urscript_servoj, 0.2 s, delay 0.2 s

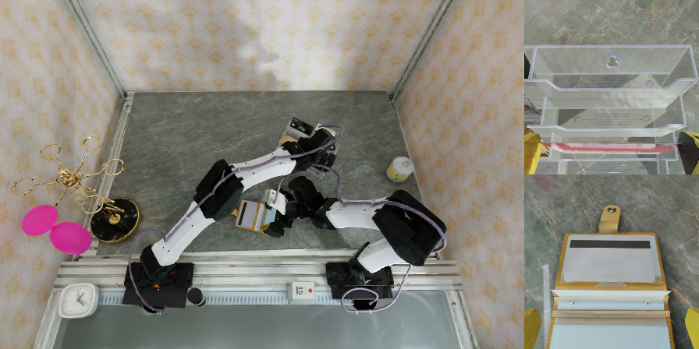R joints 44 84 25 14 -25 -22, 186 -20 42, 16 75 -64, 98 -22 0, 92. L joints -52 142 123 -28 -16 -15, 399 -204 83, 59 -39 -70, -55 -83 0, 84. Camera -189 15 960, 49 -2 -87, -1 -100 2
servoj([0.7732, 1.4602, 0.4342, 0.2433, -0.4341, -0.3881]) # right
rq_move(2) # right
servoj([-0.9038, 2.4852, 2.1555, -0.4851, -0.2766, -0.2620]) # left
rq_move(23) # left

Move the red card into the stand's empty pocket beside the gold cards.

servoj([0.7732, 1.4602, 0.4342, 0.2433, -0.4342, -0.3871]) # right
rq_move(0) # right
servoj([-0.9028, 2.4716, 2.1420, -0.4761, -0.2776, -0.2503]) # left
rq_move(53) # left
